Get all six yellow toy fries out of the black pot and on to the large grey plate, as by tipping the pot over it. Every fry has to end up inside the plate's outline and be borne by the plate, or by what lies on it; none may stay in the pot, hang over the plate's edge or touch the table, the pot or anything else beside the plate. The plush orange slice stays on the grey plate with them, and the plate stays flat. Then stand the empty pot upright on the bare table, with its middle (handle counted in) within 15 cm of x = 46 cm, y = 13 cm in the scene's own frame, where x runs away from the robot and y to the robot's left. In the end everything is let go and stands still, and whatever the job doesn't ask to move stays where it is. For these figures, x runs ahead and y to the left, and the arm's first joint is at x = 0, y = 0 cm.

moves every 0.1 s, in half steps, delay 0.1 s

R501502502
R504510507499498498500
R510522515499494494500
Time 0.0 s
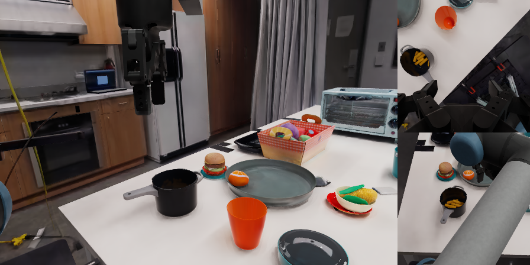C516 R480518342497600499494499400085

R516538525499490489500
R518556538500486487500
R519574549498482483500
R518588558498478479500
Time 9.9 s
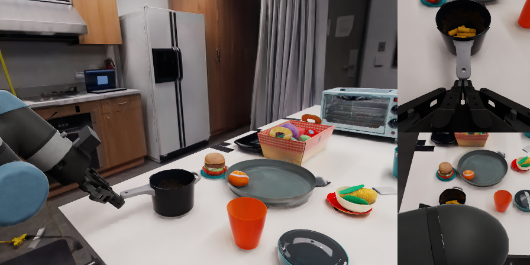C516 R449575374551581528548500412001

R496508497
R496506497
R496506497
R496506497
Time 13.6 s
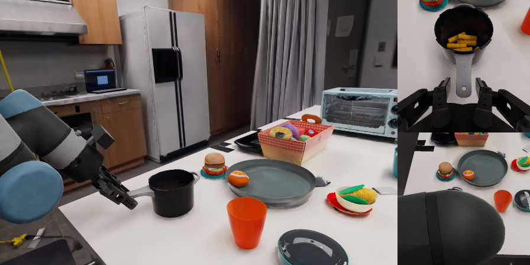C516 R455575377551581528549500413040

R513500507500500500492
R507502505500500500494
R504502503500500500466
R503502501500500500466
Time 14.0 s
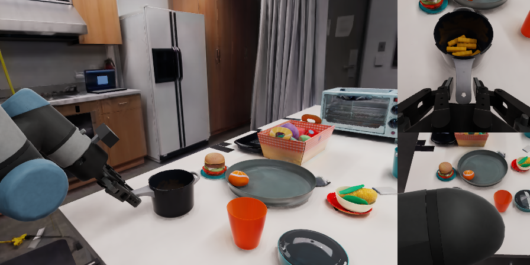C516 R457575378551581528548500413032

R501502502500500500469
R500502500498500501470
R500502500498500501478
R500502500498500501478
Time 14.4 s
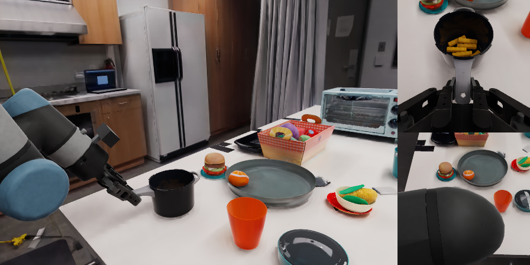C516 R457575378552581528548500413022

R499502498498500501478
hold
hold
hold
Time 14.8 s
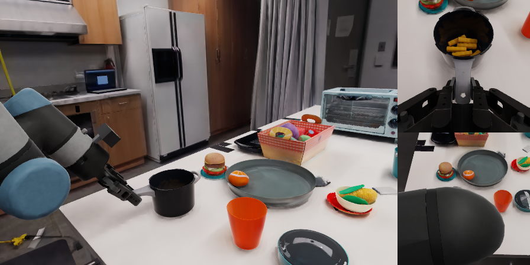C516 R457575378551581528548500413022

hold
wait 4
R499488498
R499476498
R499464498
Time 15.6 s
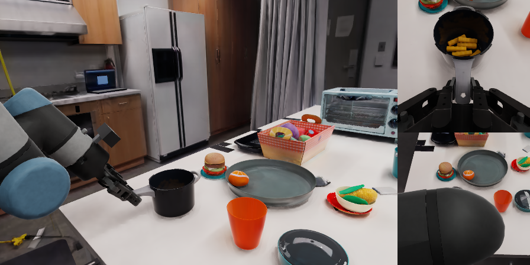C516 R457575378551581528548499413022

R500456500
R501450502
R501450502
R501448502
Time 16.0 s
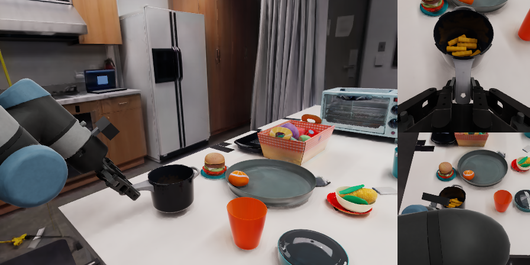C516 R457571378551582527548499413022

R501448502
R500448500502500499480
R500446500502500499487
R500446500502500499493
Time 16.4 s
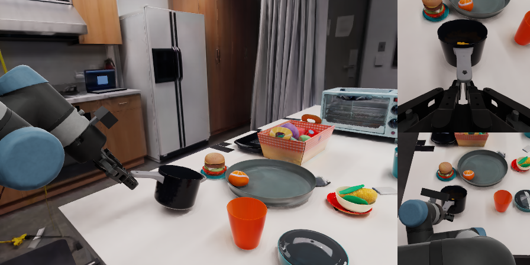C516 R457565378551582527548499413004

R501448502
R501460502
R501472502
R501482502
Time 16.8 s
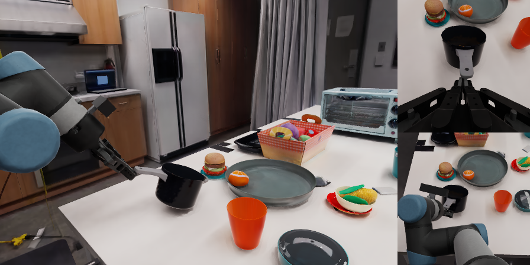C516 R457559378551582527548499413001

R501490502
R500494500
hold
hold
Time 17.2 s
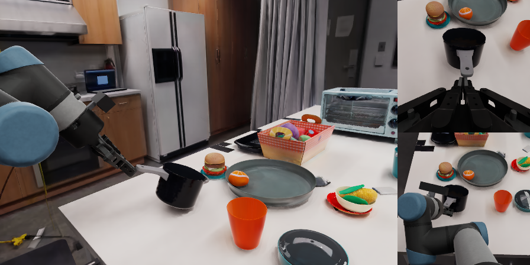C516 R457558378551581528548499413001

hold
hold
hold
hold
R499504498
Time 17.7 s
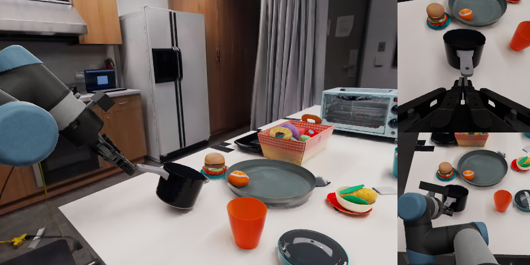C516 R457557378551581528548500413001

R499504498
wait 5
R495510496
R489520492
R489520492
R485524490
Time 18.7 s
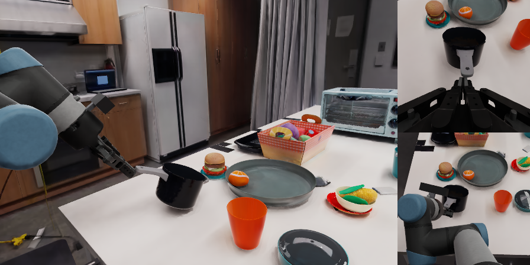C516 R456559378551581528548500413001

R483528486
R482530487
R481534485
R481534485
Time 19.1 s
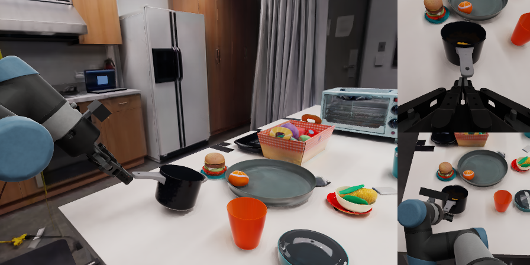C516 R455562376551581528548500413001

R482534487
R485526490
R486526492
R487524493
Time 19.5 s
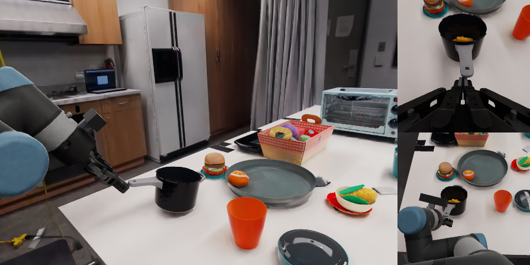C516 R453566375551581528548500413001

R487524493
R487522493
R490516494
R493514495
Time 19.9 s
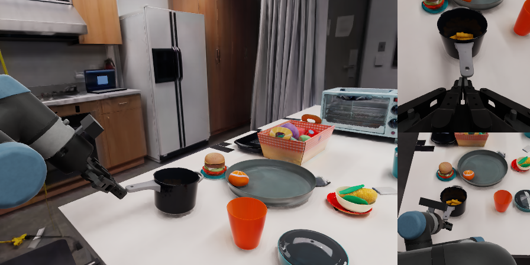C516 R451569374551581528548500413001

R493514495
R494514497
R494514497
R494514497
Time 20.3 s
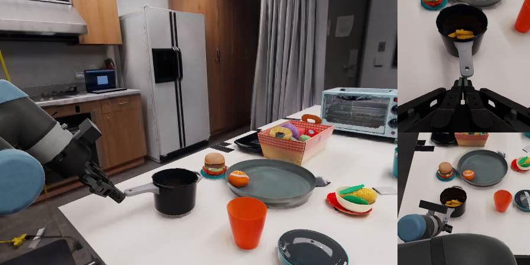C516 R450571373551581528548500413001

R495512498
R495510498
R495510498
R495508498
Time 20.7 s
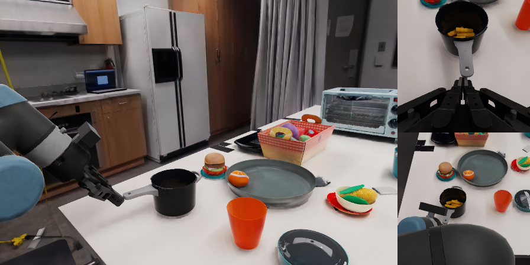C516 R450573373551581528548500413001

R496508497
R497506499
R497506499
R497504499
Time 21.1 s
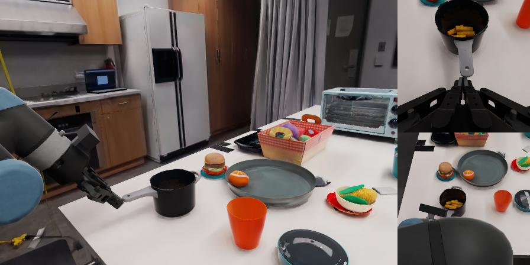C516 R449574372551581528548500413001

R497504499
R497504499
R497506499
R497506499
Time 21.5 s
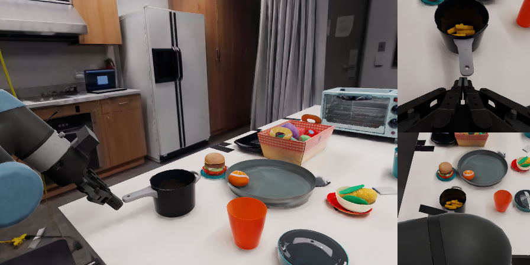C516 R449575372551581528548500413001

R497504499
R498504501
hold
R498500501502500499540
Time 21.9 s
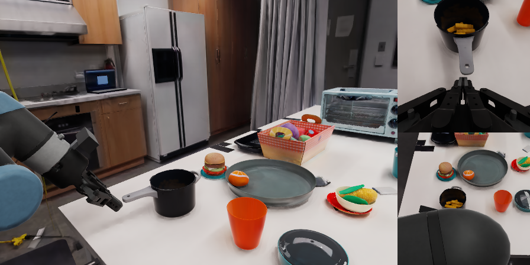C516 R448576372551581528548500413001

R500498500502500499540
R500496500502500499540
R501496502500500500540
R501496502500500500536
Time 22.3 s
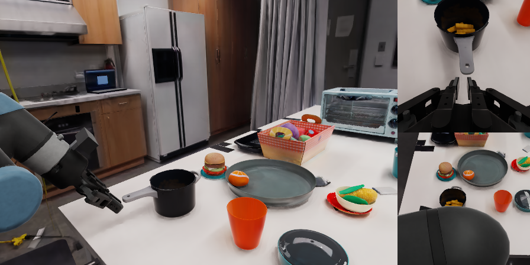C516 R448576372551581528548500413022

R501496502500500500522
R501496502500500500510
R502496504500500500510
R502496504
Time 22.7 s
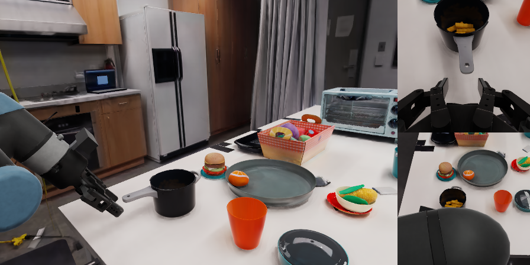C516 R448576372551581528548500413050

R502496504
hold
hold
hold
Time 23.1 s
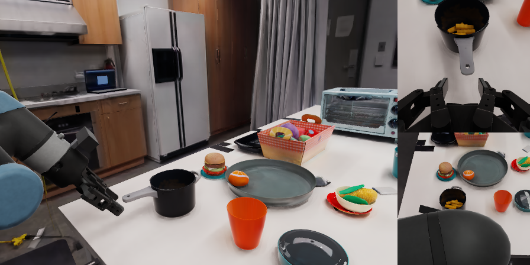C516 R448575372551581528548500413051

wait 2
R511500503500496500500
R520500507500494500500
R520500507500494500500
R523502508500492500500
R524502510500492500500
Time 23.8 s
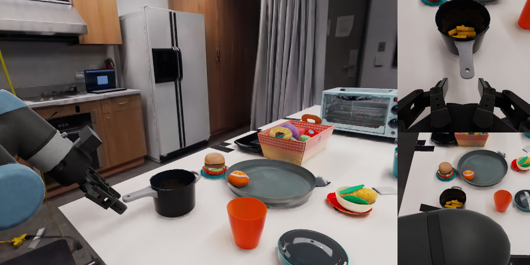C516 R450575373551581529550500413051

R524502510500492500500
R526502511500492500493
R526502511500492500493
R524502510500492500493
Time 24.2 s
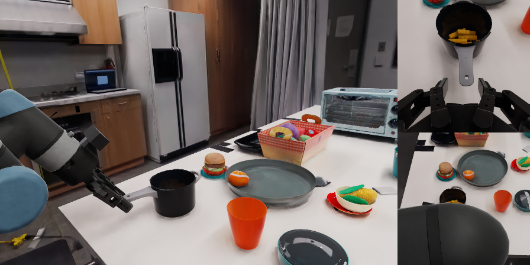C516 R453575374550581531553500415051

R520502507500494500490
R518502508500496500495
R517502507500498500495
R515502506500498500495
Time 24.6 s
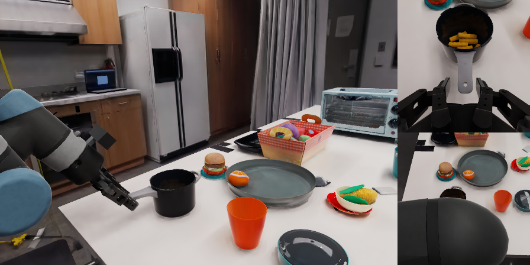C516 R455575375549581532555500417042

R512502505500500500495
R511502503
R508502502501500502493
R506502503501500502493
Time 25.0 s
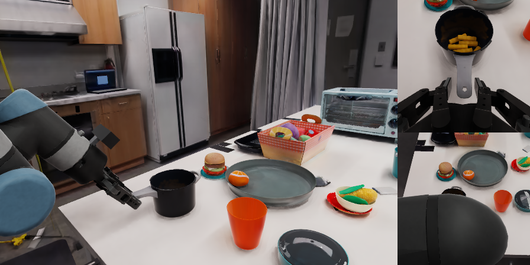C516 R457575376549581532555500417038

R504502503501500502464
R503502501498500501464
R503502501498500501468
R502502499498500501468
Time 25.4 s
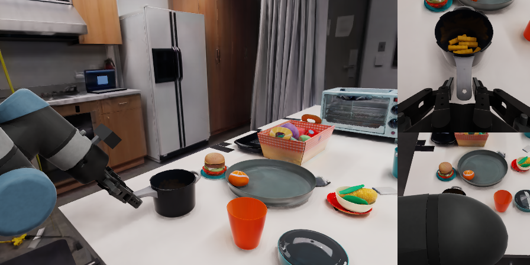C516 R457575376549581533555500417027

R500502500500500500478
R500502500500500500478
R500496500500500500478
R499490498
R499480498
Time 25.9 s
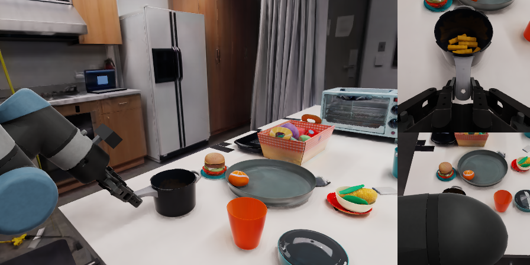C516 R458575376549581532555500417022

R500472500
R500474500
R500480500
R500488500
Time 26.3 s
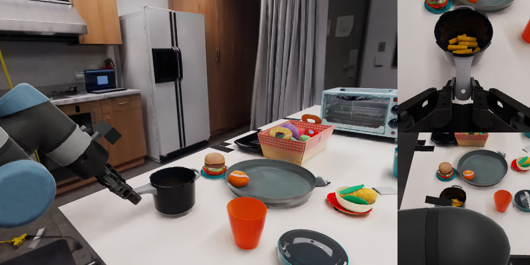C516 R458572376549581532555500417022

R501492502
R501494502
R501496502
hold
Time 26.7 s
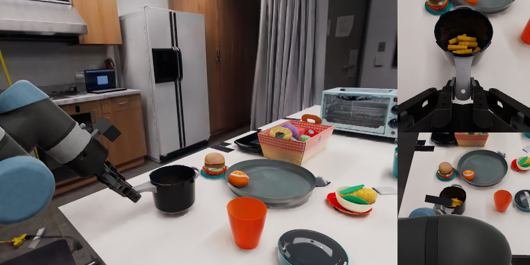C516 R458571376549581532555500417022

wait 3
R500488500
R500476500
R500466500
R500458500
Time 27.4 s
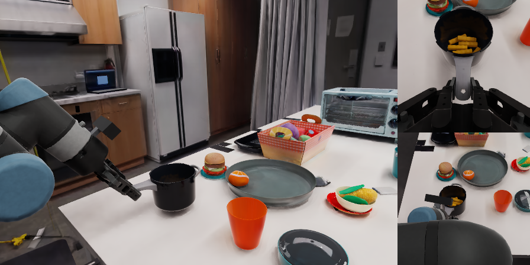C516 R458570376549581532555500417022

R500460500
R499458498
R499456498
R499454498
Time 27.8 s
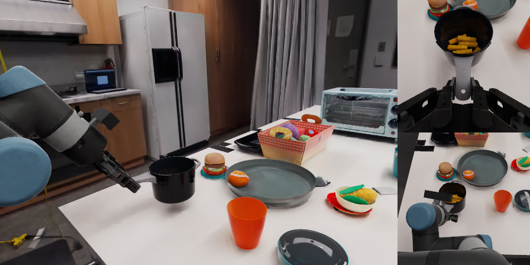C516 R458565376549581532555500417022

R500452500
R500456500
R500468500
R500480500
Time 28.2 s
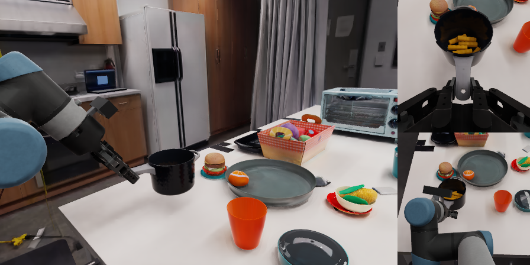C516 R458559376549581532555500417022

R500490500
R500496500
hold
hold
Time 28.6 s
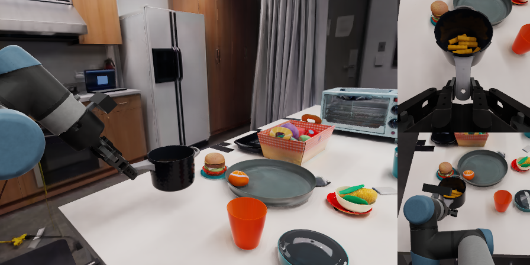C516 R458557376549581532555500417022

hold
R503498505501502502490
R513492520503506510490
R531486545508514519490
R555476572513524532490
R578468599517534543490
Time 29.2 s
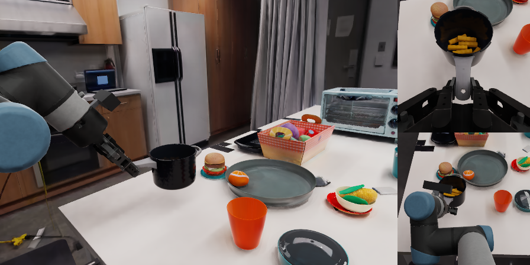C516 R459556379547582532553503415022

R603458619520544558490
R625448635523554567490
R645440642525564575490
R664432643525572584490
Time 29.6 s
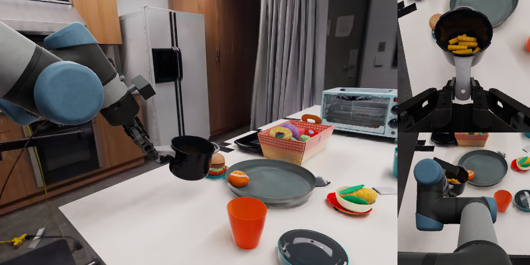C516 R470551392534588533536520409022

R676426636525580589490
R685424627524584591490
R688422612522586591490
R687422597521584589490
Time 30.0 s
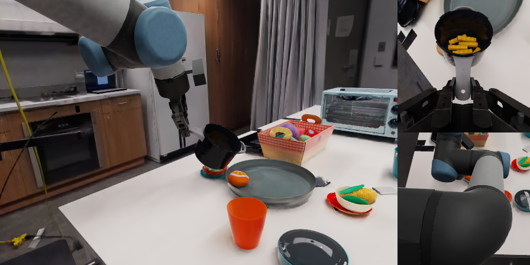C516 R491542409512593535496536407022

R680424580517580586490
R666430563515574578490
R648440547513566570490
R623452534508554557490
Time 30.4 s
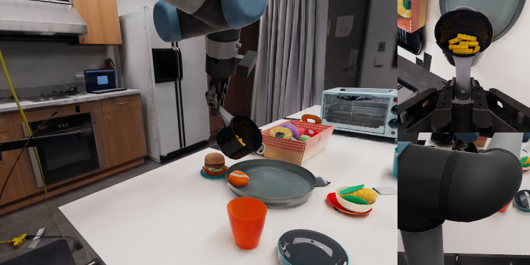C516 R512532420492590542453534418022

R591466521507540542490
R560480513504526528490
R535492506502514517490
R518500504500508509490
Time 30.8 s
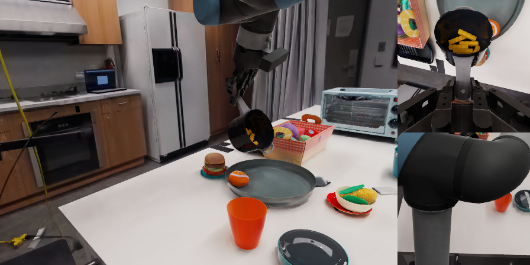C516 R524527423483586547433525430022

R510504501500504504490
R505506502
R504506500
R503506501
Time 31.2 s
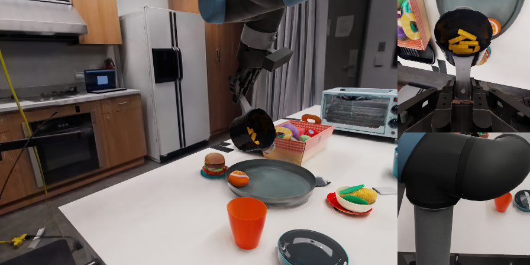C516 R525526423482586548431524432022

R502506499
hold
hold
hold
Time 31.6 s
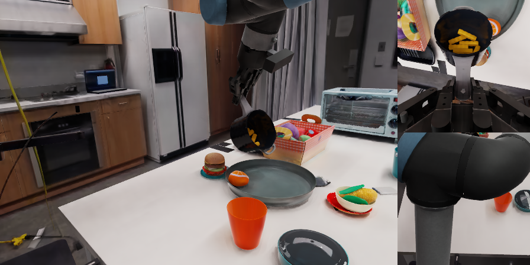C516 R526527423482586548431523432022

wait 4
R505500493509500509490
R512502484520500516490
R519504476529500523490
R522508470535500527490
R520508473529500523490
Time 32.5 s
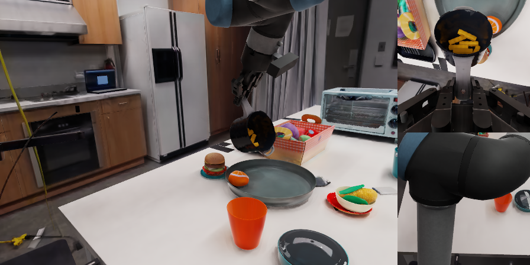C516 R527527422477581554430524433022

R521512472529500523490
R521514472529500525490
R519514476526500522490
R521516475528500521490
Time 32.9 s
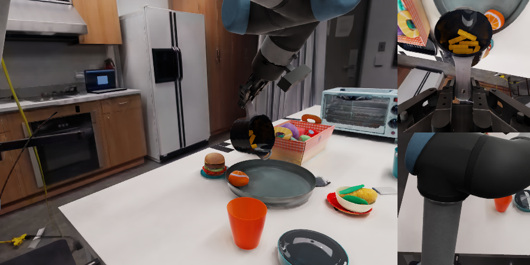C516 R529529418469571563427525436022

R522518474529500523490
R521518475528500521490
R522520474528500521490
R521522472528502521490
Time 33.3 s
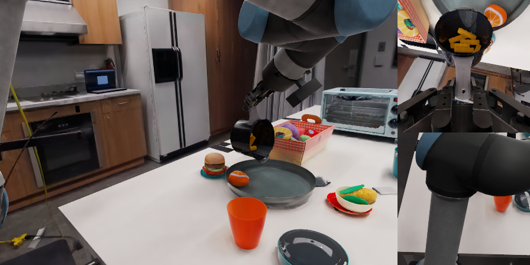C516 R532531415463560571425526439022

R521524472528502521490
R521526472528502521490
R523526471529500523490
R523526471529500523490
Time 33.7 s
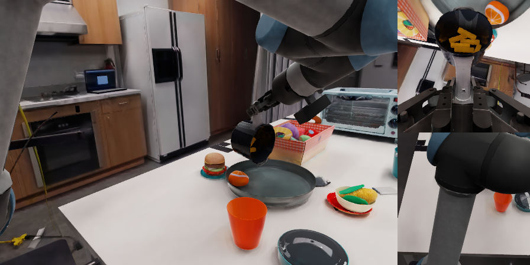C516 R534533412459548577423526442022

R525522471529500523490
R528520471529500523490
R528520471529502523490
R528518471531502524490
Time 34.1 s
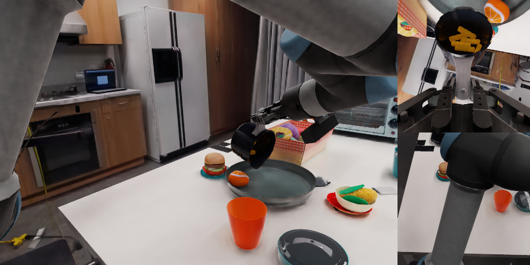C516 R537537409454535582420525445022

R528516471531502524490
R526514472531502524490
R526514472530500522490
R524512478527500520490
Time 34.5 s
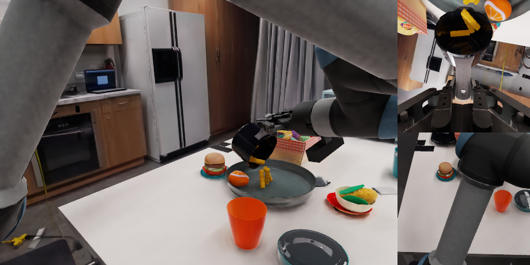C516 R539539405452519586418523448022

R520508482520500516490
R516506487515500510490
R511502492508502507490
R504496495500502500490
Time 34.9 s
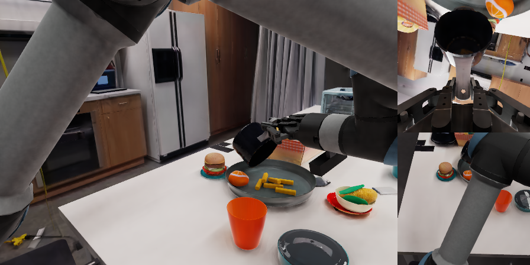C516 R541540403451507587416522450022

R502490499492500493490
R496480500481500485490
R492468502471500477490
R489466501471500477490
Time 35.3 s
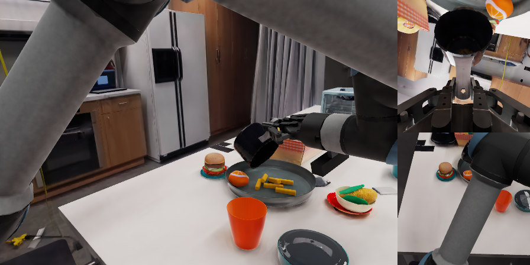C516 R542540402451510587416522450022

R486462503467500472490
R484458504463500470490
R486466503469500476490
R486464503465500473490
